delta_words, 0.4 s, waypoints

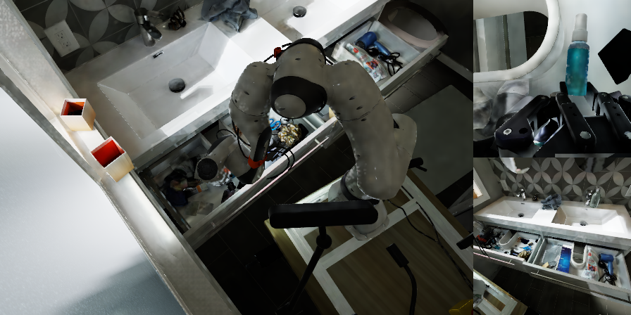R -31 1210 528, 15 94 31, 57 17 -80, 29. Camera 972, 0 89 46, 100 -1 0

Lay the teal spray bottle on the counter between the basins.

R right 7 up 100 near 23 tipright 1 close 29
